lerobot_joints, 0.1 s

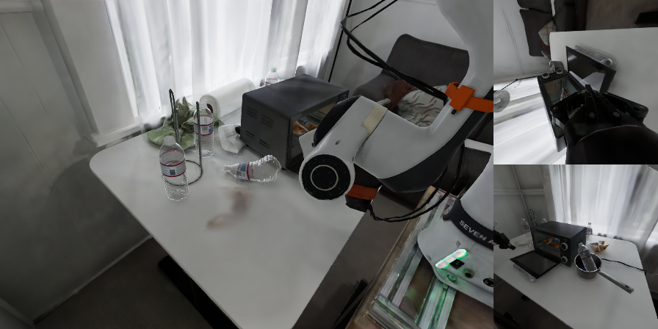R joints 38 8 0 -156 -63 115 78, 323 25 120, 27 -81 -53, -12 52 -85, 0. Camera 135 572 530, 52 -57 -63, -69 -72 7
{"j1.pos": 38.4, "j2.pos": 7.7, "j3.pos": 0.2, "j4.pos": -156.3, "j5.pos": -63.4, "j6.pos": 114.7, "j7.pos": 78.2, "grip.pos": 0}

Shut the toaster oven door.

{"j1.pos": 39.5, "j2.pos": 14.4, "j3.pos": 2.2, "j4.pos": -149.4, "j5.pos": -51.7, "j6.pos": 112.1, "j7.pos": 77.8, "grip.pos": 0}
